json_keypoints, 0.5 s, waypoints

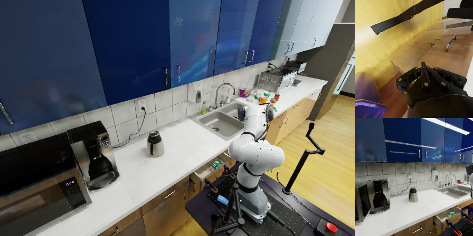R 238 -357 -145, 35 58 -74, 32 67 67, 0. Camera -247 695 994, 67 -54 -52, -63 -78 0
{"arm": {"points": [196.1, -426.0, -55.9, 234.7, -363.5, -151.4, 241.0, -350.1, -137.9]}}

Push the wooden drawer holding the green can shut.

{"arm": {"points": [225.9, -425.9, -56.1, 262.8, -364.5, -152.9, 269.1, -350.6, -139.6]}}
